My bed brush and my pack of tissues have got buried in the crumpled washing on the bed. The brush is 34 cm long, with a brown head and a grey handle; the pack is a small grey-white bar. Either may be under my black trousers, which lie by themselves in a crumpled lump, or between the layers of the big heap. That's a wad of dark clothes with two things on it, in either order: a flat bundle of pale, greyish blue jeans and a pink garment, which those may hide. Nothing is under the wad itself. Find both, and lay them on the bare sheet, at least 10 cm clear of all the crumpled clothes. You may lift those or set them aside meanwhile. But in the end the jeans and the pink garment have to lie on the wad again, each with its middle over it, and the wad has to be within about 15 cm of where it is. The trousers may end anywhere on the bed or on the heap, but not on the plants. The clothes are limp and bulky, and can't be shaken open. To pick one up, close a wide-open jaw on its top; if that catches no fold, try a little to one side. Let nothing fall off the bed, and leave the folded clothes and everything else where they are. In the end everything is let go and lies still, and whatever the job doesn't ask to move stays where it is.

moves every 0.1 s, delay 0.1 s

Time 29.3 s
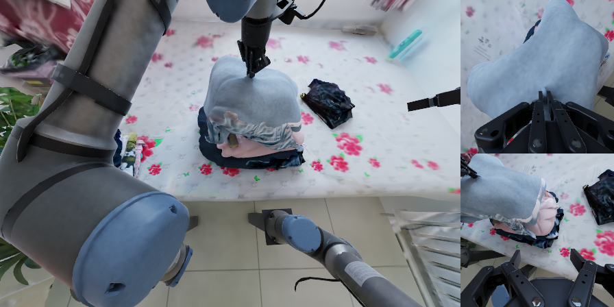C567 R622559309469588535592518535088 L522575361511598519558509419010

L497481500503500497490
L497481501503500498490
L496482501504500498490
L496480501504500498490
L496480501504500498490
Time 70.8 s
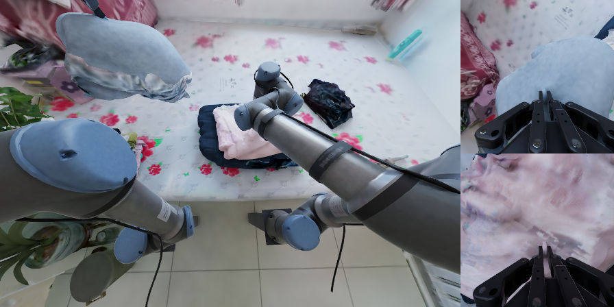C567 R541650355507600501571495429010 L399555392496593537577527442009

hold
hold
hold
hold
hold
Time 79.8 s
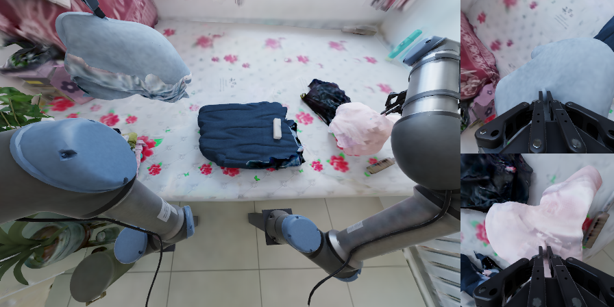C567 R702626361500600500571500429009 L399555392496593537577527442009

hold
R501512500
R501532501
R500540500
R500527499
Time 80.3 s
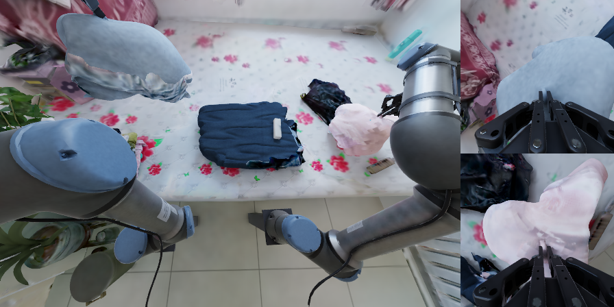C567 R702635361500600500571500429010 L399555392496593537577527442009

R500510499
hold
hold
hold
hold
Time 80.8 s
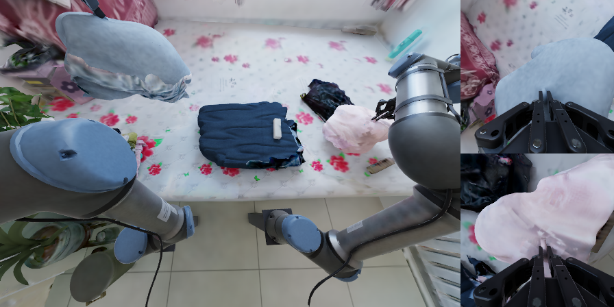C567 R702637361500600500571500429009 L399555392496593537577527442009

hold
hold
hold
hold
hold
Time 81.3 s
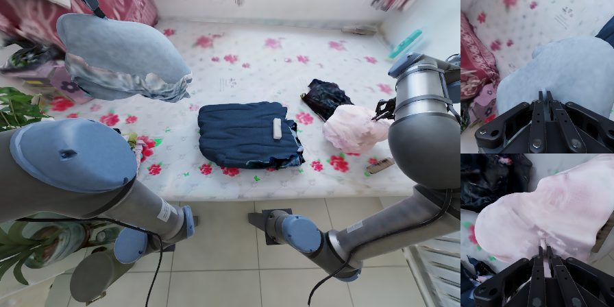C567 R702637361500600500571500429009 L399555392496593537577527442009

hold
hold
hold
hold
hold
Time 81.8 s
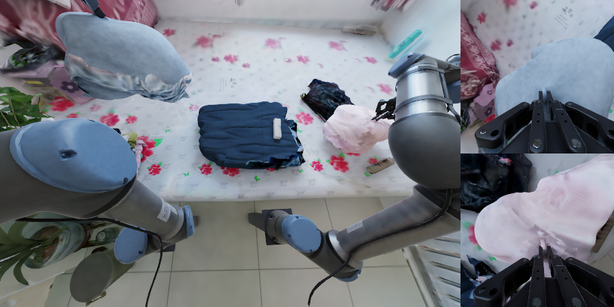C567 R702637361500600500571500429009 L399555392496593537577527442009

hold
hold
hold
hold
hold
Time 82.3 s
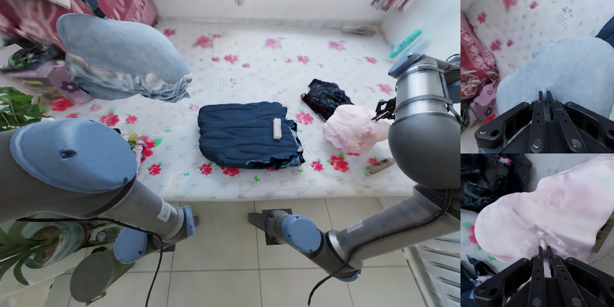C567 R702637361500600500571500429009 L399555392496593537577527442009

hold
hold
hold
hold
hold
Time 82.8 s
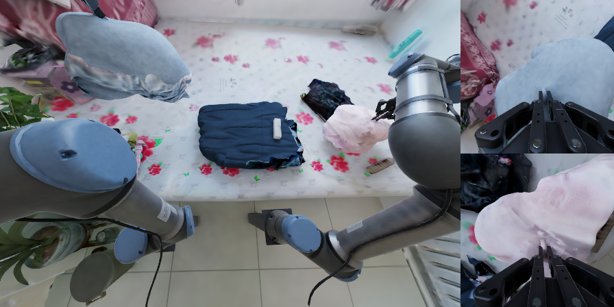C567 R702637361500600500571500429009 L399555392496593537577527442009

hold
hold
hold
hold
hold
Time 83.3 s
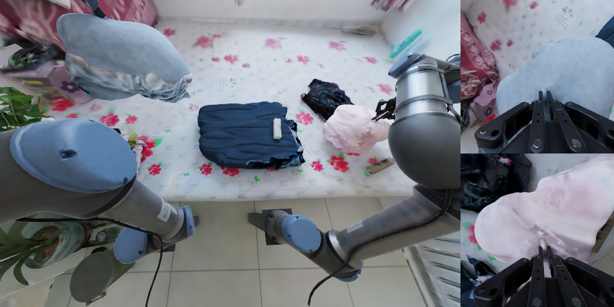C567 R702637361500600500571500429009 L399555392496593537577527442009

hold
hold
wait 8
R500500500500501500522
R500500500500501500522
R500500500500501500522
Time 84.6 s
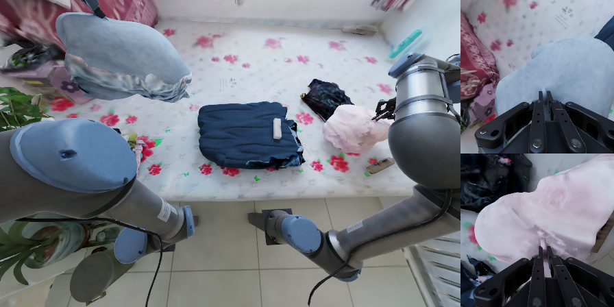C567 R702637361500600500570500429021 L399555392496593537577527442009

R499500500500500500510
hold
hold
hold
hold
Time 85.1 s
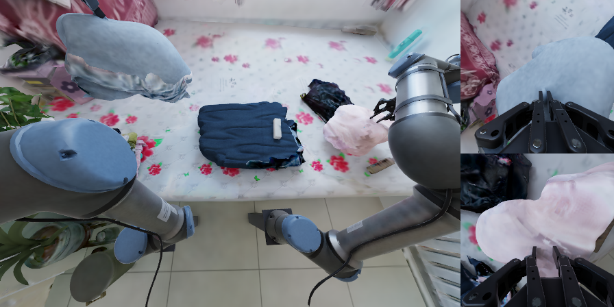C567 R702637361500600500570500429031 L399555392496593537577527442009

hold
hold
hold
R495478498500500500540
R490456497500500500540
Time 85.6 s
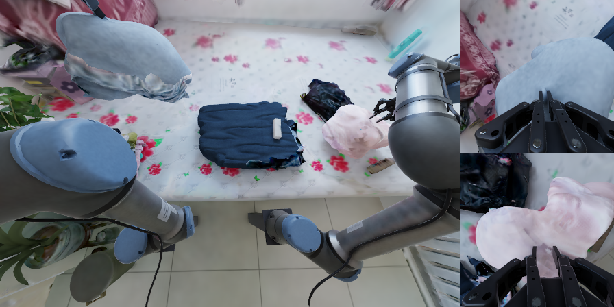C567 R701637361500600500570500429032 L399555392496593537577527442009

R475446492500500500540
R463453489500500500540
R452461485500500500528
R451463485500500500514
R450464485
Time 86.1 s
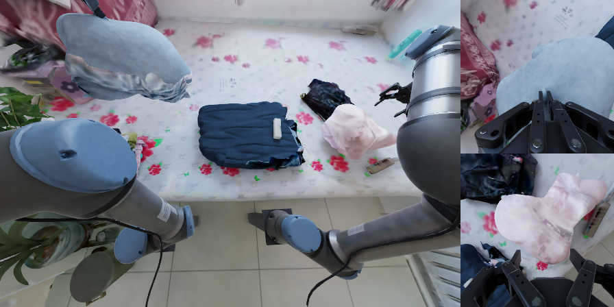C567 R685615356500600500570500429088 L399555392496593537577527442009

R451464485
R451464485
R451464485
R468477491
R486490496
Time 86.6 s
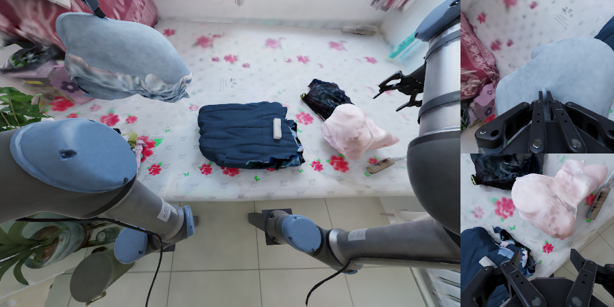C567 R665600350500600500570500429088 L399555392496593537577527442009

hold
hold
hold
hold
hold
